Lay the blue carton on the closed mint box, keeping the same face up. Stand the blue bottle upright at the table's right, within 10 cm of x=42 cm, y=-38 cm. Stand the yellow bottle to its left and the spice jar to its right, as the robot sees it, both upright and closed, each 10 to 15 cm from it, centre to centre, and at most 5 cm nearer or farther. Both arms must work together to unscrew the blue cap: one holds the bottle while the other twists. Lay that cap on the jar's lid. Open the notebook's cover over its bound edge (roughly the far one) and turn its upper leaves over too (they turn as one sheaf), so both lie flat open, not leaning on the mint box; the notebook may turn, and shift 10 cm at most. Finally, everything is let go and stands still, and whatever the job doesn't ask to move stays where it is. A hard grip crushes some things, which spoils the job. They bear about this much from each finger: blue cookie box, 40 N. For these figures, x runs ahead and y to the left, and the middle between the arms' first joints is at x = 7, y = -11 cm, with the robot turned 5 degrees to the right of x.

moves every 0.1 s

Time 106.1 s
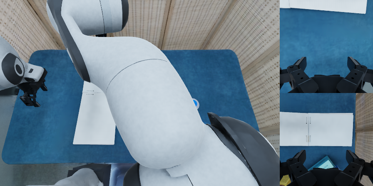C568 R459629357483598507501493600084e517561242 L380674313501597476498476403085e424546238

R505483477 L495494496497500502500
R504487481 L495494496497500502500
R503490485 L495494496497500502500
R503492488 L496495497
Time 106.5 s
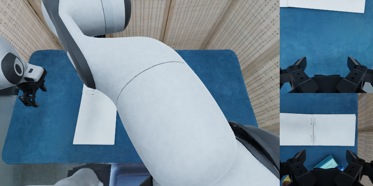C568 R459625351482598506501494600084e521557239 L379673312500597475498475403085e423546238

R503493491 L497496499
R503495494 L499498500
R504495495 L500499500
R504494495
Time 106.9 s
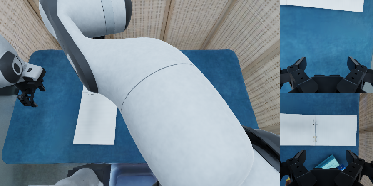C568 R459623348482598505501495600084e523555237 L378672312500596474498474404085e423546238

R504493494
R503494496
R503496498
R504498500
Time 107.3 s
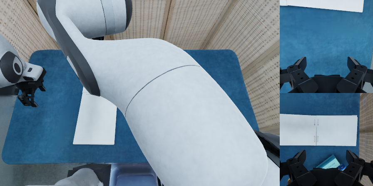C568 R459621347482598505501495600084e524554236 L379672312499596474498474404085e424546238

R504500501
R504500502
R503500502
R501499502
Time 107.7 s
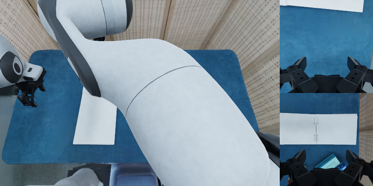C568 R460621347483598506501494600084e524554236 L379672312499596474498474404085e424546238

hold
hold
hold
hold
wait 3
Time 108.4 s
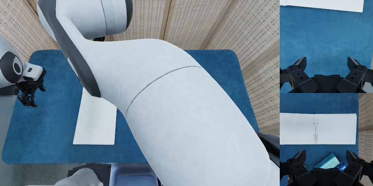C568 R460621347483598507502494600084e524554235 L379672312499596474498474404085e424546238

hold
hold
hold
hold
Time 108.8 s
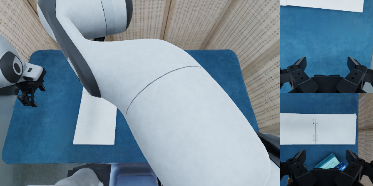C568 R460621347483598507502493600084e524554235 L379672312499596474498474404085e424546238

hold
hold
hold
hold
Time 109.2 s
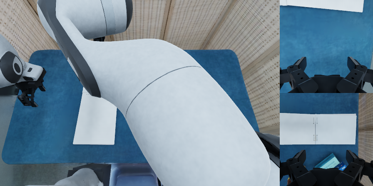C568 R460621347483598507502493600084e524554235 L379672312499596474498474404085e424546238

done
